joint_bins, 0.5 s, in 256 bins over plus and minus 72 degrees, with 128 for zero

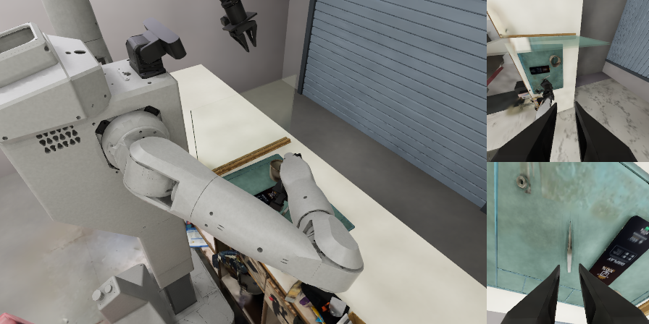R joints -66 -61 93 115 44 50 62, 440 -214 300, 0 0 -100, -37 93 0, 31. L joints 1 167 17 -117 -84 -11 -44, 479 92 801, 33 -24 -91, 94 -1 34, 29. Camera -111 -728 1214, 41 60 -68, 82 -57 0

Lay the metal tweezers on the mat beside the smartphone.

133 130 129 123 137 126 122 92 128 128 128 128 128 128 128 85
